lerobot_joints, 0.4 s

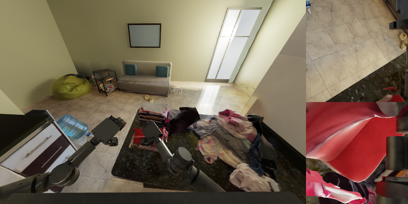R joints -93 117 -142 82 91 23 38, 500 15 131, 35 -10 -93, -94 -4 -35, 0, tips -62 -90 110, -61 -97 122, -32 -98 103, -6 -90 63. L joints -116 -47 -22 114 -113 37 -79, 455 228 211, 28 11 -95, 96 -9 27, 45, tips -58 83 128, -63 132 123, -41 159 128, -11 105 33. Torso joints 124. Base. Camera 50 1 718, 83 -1 -56, -1 -100 0
{"right_j1.pos": -93.0, "right_j2.pos": 117.4, "right_j3.pos": -141.7, "right_j4.pos": 82.1, "right_j5.pos": 91.1, "right_j6.pos": 22.8, "right_j7.pos": 37.8, "right_grip.pos": 0, "right_thumb_x.pos": -62.3, "right_thumb_y.pos": -89.8, "right_thumb_z.pos": 109.5, "right_index_x.pos": -60.9, "right_index_y.pos": -97.3, "right_index_z.pos": 121.9, "right_middle_x.pos": -32.3, "right_middle_y.pos": -98.4, "right_middle_z.pos": 103.4, "right_ring_x.pos": -5.5, "right_ring_y.pos": -89.8, "right_ring_z.pos": 63.5, "left_j1.pos": -116.0, "left_j2.pos": -46.7, "left_j3.pos": -22.0, "left_j4.pos": 113.9, "left_j5.pos": -113.0, "left_j6.pos": 36.8, "left_j7.pos": -78.9, "left_grip.pos": 35, "left_thumb_x.pos": -58.0, "left_thumb_y.pos": 83.0, "left_thumb_z.pos": 128.4, "left_index_x.pos": -63.2, "left_index_y.pos": 132.3, "left_index_z.pos": 123.3, "left_middle_x.pos": -41.2, "left_middle_y.pos": 158.9, "left_middle_z.pos": 128.4, "left_ring_x.pos": -11.0, "left_ring_y.pos": 105.0, "left_ring_z.pos": 32.9, "t1.pos": 123.8, "forward.pos": 0.0, "left.pos": 0.0, "turn_left.pos": 0.0}

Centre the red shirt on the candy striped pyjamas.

{"right_j1.pos": -95.3, "right_j2.pos": 116.9, "right_j3.pos": -142.9, "right_j4.pos": 81.5, "right_j5.pos": 84.3, "right_j6.pos": 23.1, "right_j7.pos": 43.7, "right_grip.pos": 0, "right_thumb_x.pos": -62.2, "right_thumb_y.pos": -90.2, "right_thumb_z.pos": 108.7, "right_index_x.pos": -61.1, "right_index_y.pos": -97.9, "right_index_z.pos": 122.4, "right_middle_x.pos": -32.4, "right_middle_y.pos": -98.9, "right_middle_z.pos": 104.2, "right_ring_x.pos": -5.5, "right_ring_y.pos": -89.9, "right_ring_z.pos": 63.9, "left_j1.pos": -116.0, "left_j2.pos": -46.7, "left_j3.pos": -22.0, "left_j4.pos": 113.9, "left_j5.pos": -113.0, "left_j6.pos": 36.8, "left_j7.pos": -78.9, "left_grip.pos": 35, "left_thumb_x.pos": -58.0, "left_thumb_y.pos": 83.3, "left_thumb_z.pos": 128.0, "left_index_x.pos": -62.9, "left_index_y.pos": 131.5, "left_index_z.pos": 122.9, "left_middle_x.pos": -40.9, "left_middle_y.pos": 158.2, "left_middle_z.pos": 128.2, "left_ring_x.pos": -11.0, "left_ring_y.pos": 105.0, "left_ring_z.pos": 33.1, "t1.pos": 123.8, "forward.pos": 0.0, "left.pos": 0.0, "turn_left.pos": 0.0}
